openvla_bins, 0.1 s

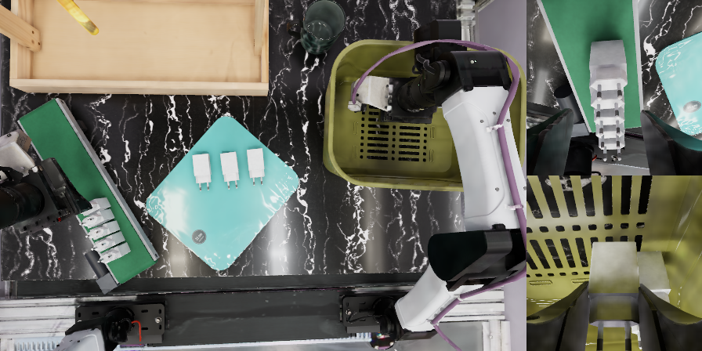R 320 -149 665, 4 -4 100, 4 -100 -4, 36. L -361 63 571, -5 -10 99, 92 -40 0, 56. Camera 741, 4 -1 -100

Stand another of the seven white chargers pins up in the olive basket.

128 126 131 128 128 128 72 128 128 128 128 128 128 165
